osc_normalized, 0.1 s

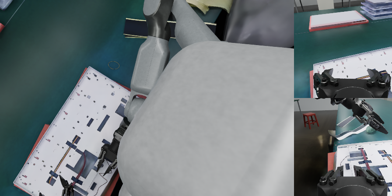R 175 206 144, 3 88 -47, 100 -3 0, 28. L 300 325 204, 79 -23 -56, -28 -96 0, 89. Camera 102 -11 1059, 8 -13 -99, -85 -53 0

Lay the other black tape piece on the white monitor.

done
